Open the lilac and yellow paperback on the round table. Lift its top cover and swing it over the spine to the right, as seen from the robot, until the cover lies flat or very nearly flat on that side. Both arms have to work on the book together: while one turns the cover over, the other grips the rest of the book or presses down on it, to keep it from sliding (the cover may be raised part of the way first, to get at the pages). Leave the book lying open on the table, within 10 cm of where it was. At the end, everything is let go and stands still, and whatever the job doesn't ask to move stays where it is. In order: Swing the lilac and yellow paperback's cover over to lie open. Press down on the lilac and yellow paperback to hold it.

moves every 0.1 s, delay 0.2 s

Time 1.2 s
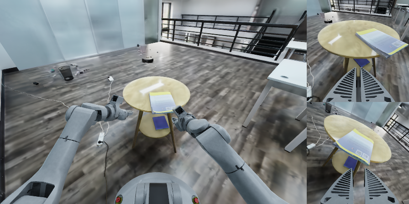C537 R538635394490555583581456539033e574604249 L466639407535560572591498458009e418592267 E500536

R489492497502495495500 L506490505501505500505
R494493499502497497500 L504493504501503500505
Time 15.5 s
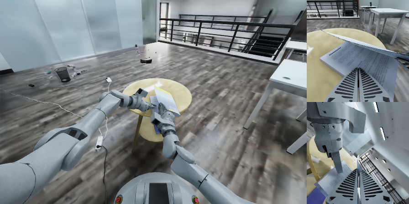C536 R514620412489500599564423507003e563604253 L507642429562557553564501423000e429574304 E500536

R510488501499500510500 L499505498
R509489501499500509500 L498505498
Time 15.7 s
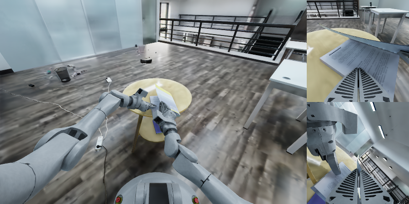C536 R516618413489500599569428508003e563604252 L507642429562557553564501423000e429574304 E500536

R510489501499500509500 L498505498
R511489501499500510500 L499505498
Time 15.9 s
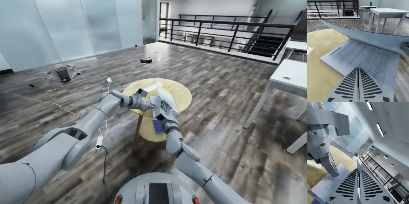C536 R518616413489500599574433508003e564604251 L507642429562557553564501423000e429574304 E500536

R511490501499500510500 L499505498
R510491501499500510500 L498505498
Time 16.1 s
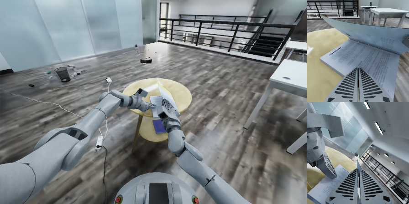C536 R519614413489500599577437509003e564604250 L507642429562557554564501423000e429574304 E500536

R511491501499500510500 L498505498
R512492501499500510500 L498505498
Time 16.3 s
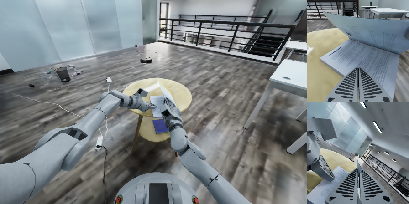C536 R522612413489500599583445509003e564605249 L507642429562557554564501423000e429574304 E500536

R512492501499500510500 L499505498
R512492501499500509500 L499505498
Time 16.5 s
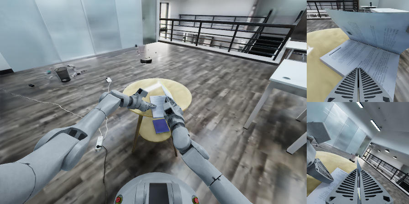C536 R524610414489500599586449509003e564605249 L507642429562557554564501423000e429574304 E500536

R512493501499500509500 L498505498
R512494501499500510500 L498505498
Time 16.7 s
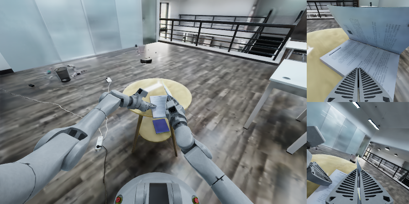C536 R527608414489500599590457510003e564605248 L507642429562557554564501423000e429574304 E500536

R513494501499500510500 L498505498
R512495501499500510500 L499505498
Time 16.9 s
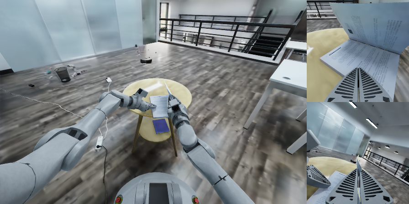C536 R530607414489500599593464510003e564605247 L507642429562557554564501423000e429574304 E500536

R512495501499500510500 L499505498
R513496501499500510500 L498505498
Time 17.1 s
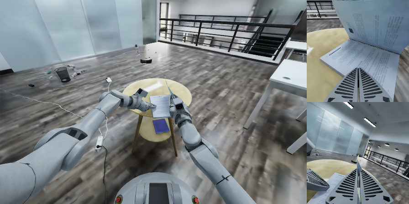C536 R532606415489500599594469510003e564605247 L507642429562557554564501423000e429574304 E500536

R513496501499500510500 L498505498
R513497501499500509500 L498505498
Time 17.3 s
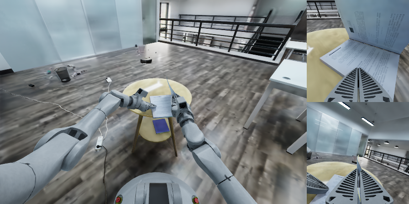C536 R534605415489499599596476511003e564605246 L507642429562557554564501423000e429574304 E500536

R513498501499500509500 L499505498
R514498501499500510500 L499505498
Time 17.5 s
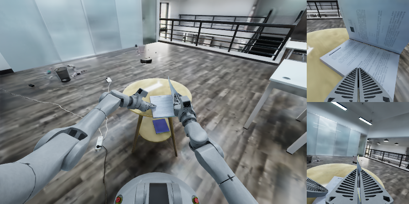C536 R537604415489499599598483511003e564605246 L507642429562557554564501423000e429574304 E500536

R514498501499500510500 L498505498
R513499501499500510500 L498505498
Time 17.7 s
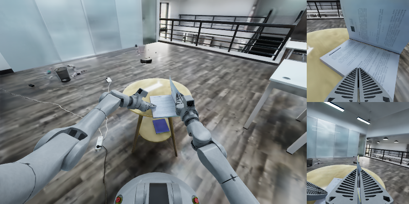C536 R541603416489499599599491511003e564605246 L507642429562557554564501423000e429574304 E500536

R513500501499500510500 L498505498
R513500501499500510500 L498505498
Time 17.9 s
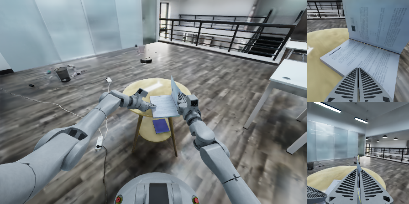C536 R543603416489499599599497511003e563605246 L507642429562557554564501423000e429574304 E500536

R514501501499500510500 L498505498
R513501501499500510500 L498505498
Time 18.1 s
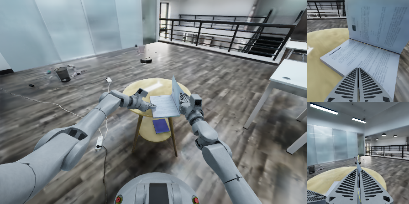C536 R546602416489499599599504511003e563605246 L507642429562557553564501423000e429574304 E500536

R513502501499500510500 L498505498
R513503501499500510500 L498505498
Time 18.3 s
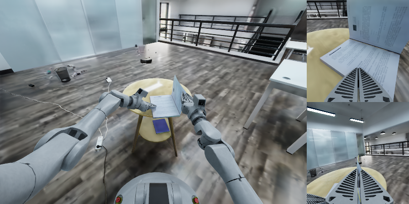C536 R550602416489499599598513511003e562605246 L507642429562557553564501423000e429574304 E500536

R514503502499500510500 L498505498
R513503502498500509500 L498505498
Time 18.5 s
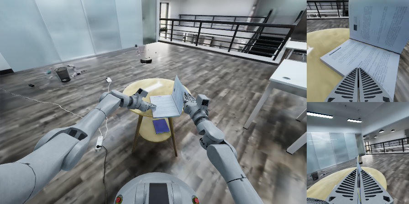C536 R552602417489499599597521511003e562605246 L507642429562557553564501423000e429574304 E500536

R513504502498500509500 L498505498
R513505502499500510500 L498505498
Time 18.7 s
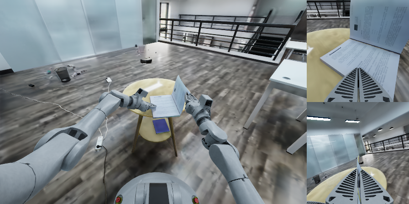C536 R555603417489499599596526511003e561605246 L507642429562557553564501423000e429574304 E500536

R513505502499500510500 L498505498
R512505502499500509500 L498505498
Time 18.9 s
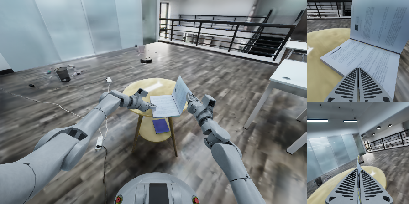C536 R558604417489499599593534510003e561604247 L507642429562557553564501423000e429574304 E500536

R512506502498500509500 L498505498
R512507503498500510500 L498505498
